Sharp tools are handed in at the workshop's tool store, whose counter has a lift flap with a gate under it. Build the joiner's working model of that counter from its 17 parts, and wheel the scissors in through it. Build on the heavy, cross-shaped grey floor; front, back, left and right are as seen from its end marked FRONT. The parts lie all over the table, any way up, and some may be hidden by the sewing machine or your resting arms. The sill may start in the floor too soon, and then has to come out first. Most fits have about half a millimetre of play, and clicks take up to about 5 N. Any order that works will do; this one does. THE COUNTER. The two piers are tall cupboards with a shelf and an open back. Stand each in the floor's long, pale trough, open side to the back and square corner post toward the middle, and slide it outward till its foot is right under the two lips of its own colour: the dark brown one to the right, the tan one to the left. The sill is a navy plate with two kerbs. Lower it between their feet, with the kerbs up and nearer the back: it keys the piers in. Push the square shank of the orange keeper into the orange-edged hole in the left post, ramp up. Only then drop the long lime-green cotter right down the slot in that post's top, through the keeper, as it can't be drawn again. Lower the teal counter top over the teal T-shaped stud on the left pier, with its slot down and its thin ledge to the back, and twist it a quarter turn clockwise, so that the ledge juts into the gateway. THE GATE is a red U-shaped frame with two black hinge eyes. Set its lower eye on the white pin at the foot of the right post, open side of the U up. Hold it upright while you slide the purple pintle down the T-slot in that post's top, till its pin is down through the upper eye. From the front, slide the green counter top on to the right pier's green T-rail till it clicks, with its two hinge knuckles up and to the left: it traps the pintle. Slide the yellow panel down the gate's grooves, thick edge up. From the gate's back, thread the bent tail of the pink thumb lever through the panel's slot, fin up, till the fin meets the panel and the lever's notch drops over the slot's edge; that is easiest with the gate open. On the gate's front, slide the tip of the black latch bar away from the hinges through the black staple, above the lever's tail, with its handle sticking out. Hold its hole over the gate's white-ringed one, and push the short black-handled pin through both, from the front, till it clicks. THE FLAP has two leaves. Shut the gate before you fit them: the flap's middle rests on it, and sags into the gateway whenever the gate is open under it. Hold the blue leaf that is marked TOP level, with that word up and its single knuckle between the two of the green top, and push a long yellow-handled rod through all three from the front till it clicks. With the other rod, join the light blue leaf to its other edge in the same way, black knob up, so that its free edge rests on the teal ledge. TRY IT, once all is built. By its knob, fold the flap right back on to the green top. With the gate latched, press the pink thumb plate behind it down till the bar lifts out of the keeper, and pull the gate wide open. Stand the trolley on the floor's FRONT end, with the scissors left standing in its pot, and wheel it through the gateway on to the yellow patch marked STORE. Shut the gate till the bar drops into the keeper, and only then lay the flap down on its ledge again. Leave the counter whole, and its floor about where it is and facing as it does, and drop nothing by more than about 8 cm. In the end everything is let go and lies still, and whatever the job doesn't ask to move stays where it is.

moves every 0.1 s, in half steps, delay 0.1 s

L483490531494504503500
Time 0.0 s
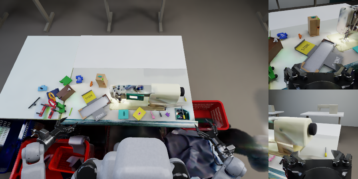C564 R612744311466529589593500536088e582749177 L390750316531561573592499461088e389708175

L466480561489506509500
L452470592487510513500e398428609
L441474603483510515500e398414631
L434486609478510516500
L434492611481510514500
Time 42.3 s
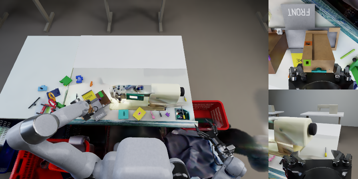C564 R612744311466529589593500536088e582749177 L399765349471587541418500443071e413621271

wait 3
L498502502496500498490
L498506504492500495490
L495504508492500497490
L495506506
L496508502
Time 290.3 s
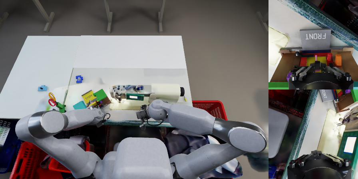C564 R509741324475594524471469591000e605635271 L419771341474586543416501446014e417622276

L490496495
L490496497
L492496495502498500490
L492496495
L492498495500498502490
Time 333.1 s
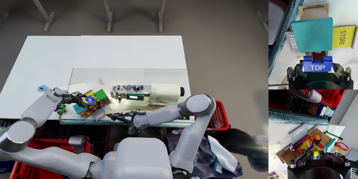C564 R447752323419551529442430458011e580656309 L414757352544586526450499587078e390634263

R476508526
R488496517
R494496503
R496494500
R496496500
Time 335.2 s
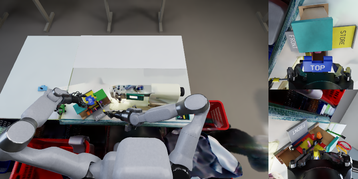C564 R443754328418550529442430459011e583673314 L414757352544586526450499587078e390634263

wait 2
L504500502
L508500505
L508500505
L508502505
L504502504
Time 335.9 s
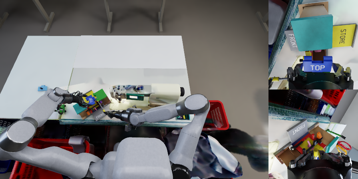C564 R443754328418550529442430459011e584673314 L415757353544586526451499587078e390634264

L502500504
hold
L500500504
L502500504
L504498504500498500490
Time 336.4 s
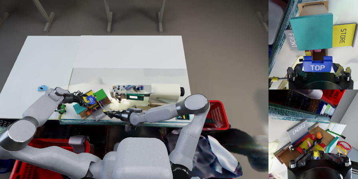C564 R443754328418550529442430459011e584673314 L415758353544586526451499587078e390634265

L506498505500494500490
L508498505500494500490
L508496503500494500490
L510496503500492500490
L510496503500490500490
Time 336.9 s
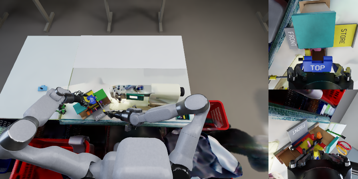C564 R443754328418550529442430459011e584673314 L416758354543586527447499584078e391634265

L508496501500492498490
L506496501
hold
hold
hold
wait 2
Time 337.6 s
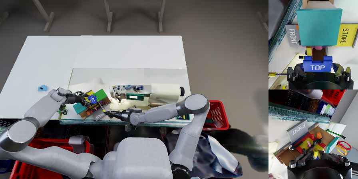C564 R443754328418550529442430459011e584673314 L418758354542586529443500582078e391633264

hold
hold
hold
hold
L498500500
hold
hold
hold
hold
L500498500
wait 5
R498500502
hold
R497500506
R495502508
R493500509
R491500507
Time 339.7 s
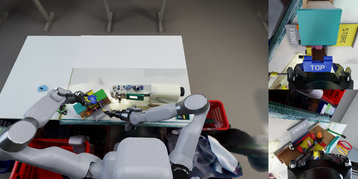C564 R442754329419550529442430459011e583673314 L418758354542586529443500582078e391633264

R491498507
R491500509
R493500509
R493500509
R493498509
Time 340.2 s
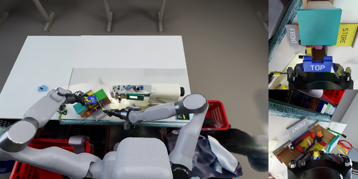C564 R441754331418550529442430458011e582674315 L418757354542586529443500582078e391633264

R493498511
R495500510
R493500509
R493500511
R493498511
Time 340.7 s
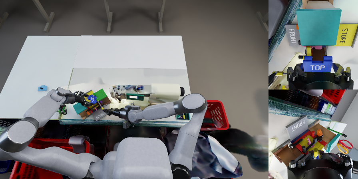C564 R439754332418550529442430458011e581674315 L418757354542586529443500582078e391633264

R493498511
R493500511
R493498511
R493498513
R493498511
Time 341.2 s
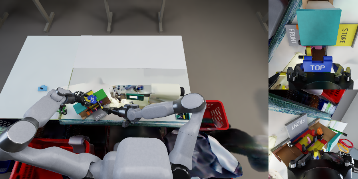C564 R438754334418550529442430458011e580674316 L418757354542586529443500582078e391633264

R495498514e502512502
R495498514e502512502
R493498515
R495498512
R495498512
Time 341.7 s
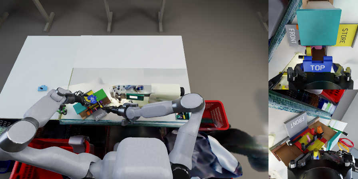C564 R437754336418550528442430458011e579676317 L418757354542586529443500582078e391633264

R493498513
R493498515
R495498512
R497498508
R499498506
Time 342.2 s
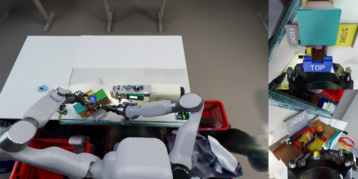C564 R435754338418550529442430458011e578676317 L418757354542586529443500582078e391633263

R499498506
R500498504
R500498504
R500498504
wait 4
R500498504 L500500500500498500514
R497498508 L500500500500498500510
R495498510 L498500500500500500508
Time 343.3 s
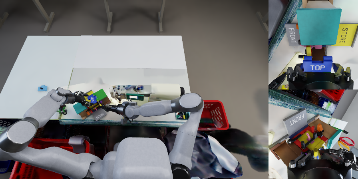C564 R435754339418550529442430459011e578676317 L418757354542586530443500582081e391633263

R493500505 L498500502
R494500503
R494500503498500502490e502514502
R493500505e502516502
R495500506
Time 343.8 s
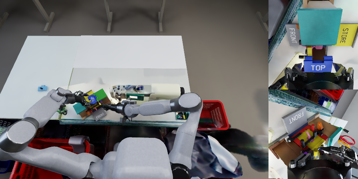C564 R434754341418550529442429459011e577677318 L418757354542586529443500582086e391633263

R495500506
R494500503
R493500505
R494500503
R494500503
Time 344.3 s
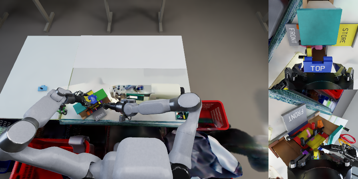C564 R433753343418550529442429459011e577678318 L418757354542586530443500582086e391633263

R494500503e502516502
R493500505e502518502
R495500506
R495500506
R494500503
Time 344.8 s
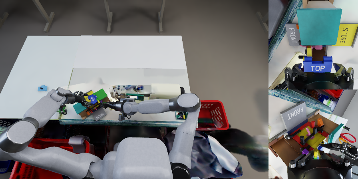C564 R431753345418550529442429460011e576680318 L418757354542586530443500582086e391633263

R493500505
R496500504
R498500504
R498500504e502512500
R500498504e504510500
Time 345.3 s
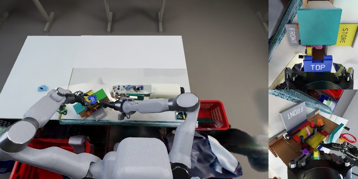C564 R430754345418550528443429459011e575681319 L418757354542586530443500582086e391633263

R500498504
R500498504
R500498504
R500498504
R500498504
R500498502500500500514
R502498500500500500511
R502498500500500500508
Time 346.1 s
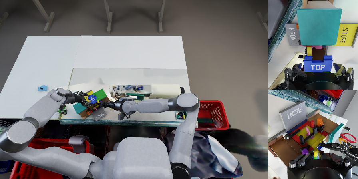C564 R430753346418550529443429460016e576682319 L418757354542586530443500582086e391633263

R501504492
R499504490
R499504492
R499504490
R499504492
R501502494
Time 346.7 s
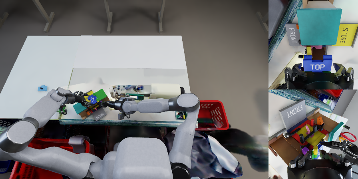C564 R431753346418550529443429460021e576682319 L418757354542586530443500582086e391633263

hold
hold
hold
hold
R527484492
R554466485
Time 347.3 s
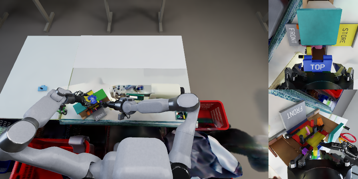C564 R431753345418550528443429459021e578681318 L418757354542586530443500582086e391633263

R580450481
R591442476
R596438477
R594440476
R593440474
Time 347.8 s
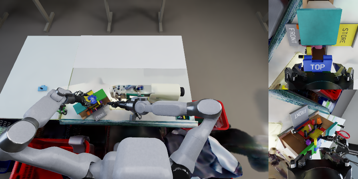C564 R453740341418550529442429459021e599674305 L418757354542586530443500582086e391633263

R594440476
R594440478
R594440478
R592438478
R594438480
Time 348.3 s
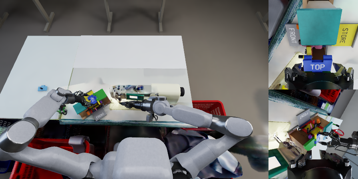C564 R478725335418550528442429460021e621672281 L418757354542586530443500582086e391633263

R594436482
R594436484
R594436484
R594434484
R583440489
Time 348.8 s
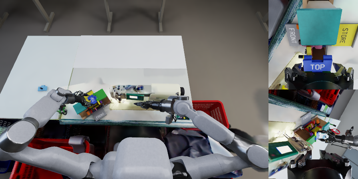C564 R502711329418551527442429460021e634679255 L418757354542586530443500582086e391633263

R571448494
R542468498
R518482502
R508494499
R510494499
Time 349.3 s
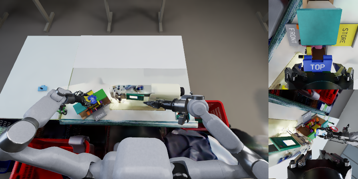C564 R514702327418550529442429460021e637685244 L418757354542586530443500582086e391633263

R510492497
R510490497
R510490497
R514490497e476386454
R522488500e471384447
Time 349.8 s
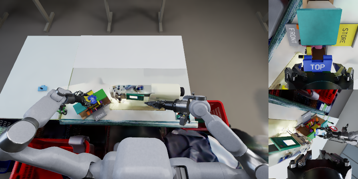C564 R516701326418549528443428459021e635677238 L418757354542586530443500582086e391633263

R530490503e470408449
R530484501
R532482499
R536478497
R538478497
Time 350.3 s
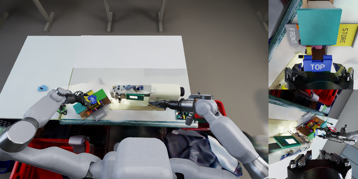C564 R522697325418550528443429459021e626652227 L418757354542586530443500582086e391633263

R544476498
R547474496e429422464
R540478498e438438472
R534482499
R518490500
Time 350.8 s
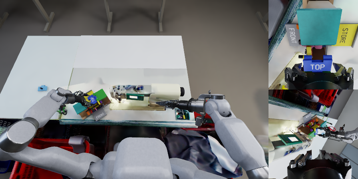C564 R532692323418550528443429459021e611634218 L418757354542586530443500582086e391633263

R506494503e488490497
Re490490501
hold
R506508505e500500502
R517532516501504494500e503500508
